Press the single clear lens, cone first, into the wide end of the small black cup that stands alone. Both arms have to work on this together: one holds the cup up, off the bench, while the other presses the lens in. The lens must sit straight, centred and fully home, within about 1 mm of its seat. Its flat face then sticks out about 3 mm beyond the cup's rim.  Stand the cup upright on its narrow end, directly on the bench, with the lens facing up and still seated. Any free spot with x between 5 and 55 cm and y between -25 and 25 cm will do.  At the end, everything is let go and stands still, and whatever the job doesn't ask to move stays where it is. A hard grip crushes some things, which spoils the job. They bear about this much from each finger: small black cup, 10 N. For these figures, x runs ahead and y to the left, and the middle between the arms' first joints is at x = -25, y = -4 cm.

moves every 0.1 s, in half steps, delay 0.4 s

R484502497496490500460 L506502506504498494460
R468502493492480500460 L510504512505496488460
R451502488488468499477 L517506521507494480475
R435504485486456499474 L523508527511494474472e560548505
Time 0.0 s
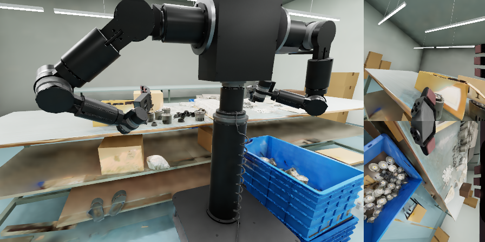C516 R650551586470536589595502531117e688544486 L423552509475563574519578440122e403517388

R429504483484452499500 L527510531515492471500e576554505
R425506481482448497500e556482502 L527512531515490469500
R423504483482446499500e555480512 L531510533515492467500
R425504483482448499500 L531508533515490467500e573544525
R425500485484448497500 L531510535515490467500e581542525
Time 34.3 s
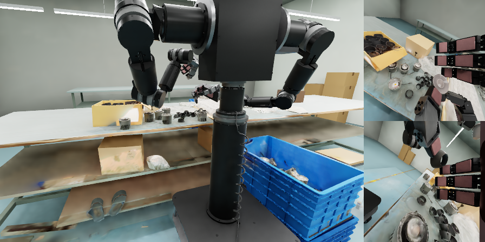C516 R533540579432436466430547554038e666543526 L513506583552581526524515404034e469532477

R488480510445486522500e482496509
R482482509445486520500e480496507 Le490500502
R478484509443484518500 Le490500502
R474488507443484518500
R470490505445486516500
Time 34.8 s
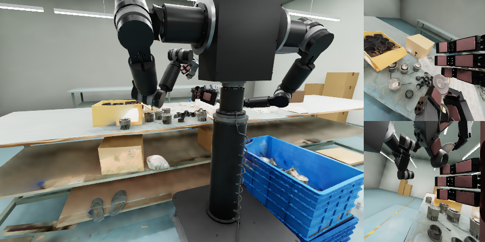C516 R532533582451413497414547519038e664541531 L513506583552581526524515404034e469532477

R466492505443486516500 L510502498
R464494505443486516500 L518506497
R466496503450490512500 L526508497
R468496503456492508500 L532510497
R474496501466492507500 L526508497
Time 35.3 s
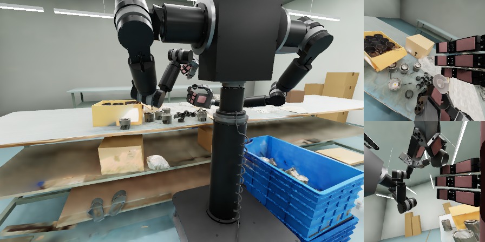C516 R525529585466419547406527479038e659540536 L513506583552581526524516404034e470532477

R480498501476494507500 L520506497
R488500501484498503500 L514504497
R492498500490498500500 L508504498
L504502498
hold
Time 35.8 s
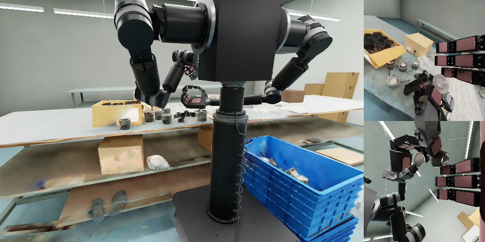C516 R518528587468438572407508465038e654537539 L519508582552581526524516404034e474532475

hold
hold
R500500498500500500505 L496504506
R500500498500500500505 L491508512498500498500
L483514521494500496500
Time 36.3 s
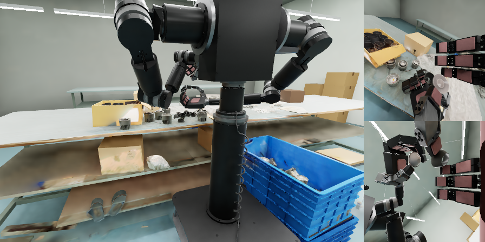C516 R516528587468443575407505464038e653537540 L521509582552581526524515404034e478532474

L479518529492500494500
L477526529492498494500
L477530525492498494500
L487530515e472502503
L494526504e478508495
L496520500
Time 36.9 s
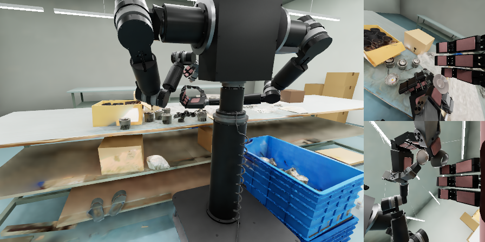C516 R516528587468443575407505464042e653537540 L517513587555581522524510403034e474531476

L498516500
L500510500
L500506500
hold
hold
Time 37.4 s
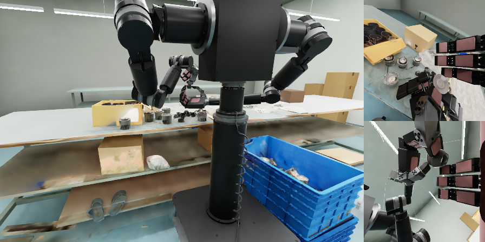C516 R516528587468443575407505464042e653537540 L515519590557580520525507403034e470532476

L500502500500500500521
L500502500500500500521
L500500500500500500505
hold
hold
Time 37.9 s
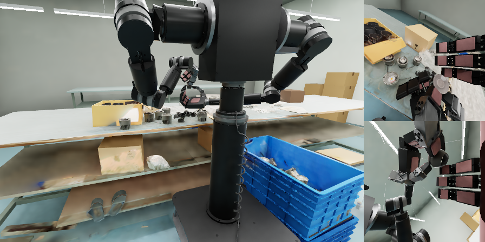C516 R516528587468443575407505464042e653537540 L515520590557580520525507403049e470533475

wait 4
L500492500502500502500
L502484500506500504500
L504478494510502504500
L503474488510502504500
L503486474506500504500
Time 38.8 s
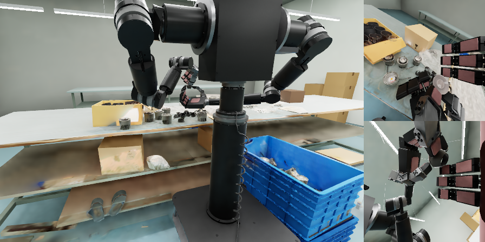C516 R516528587468443575407505464042e653537540 L515520590556580520525507403054e470533475

L502496462
L503504466
L503508472e521512469
L501510484e521508473
L500512494
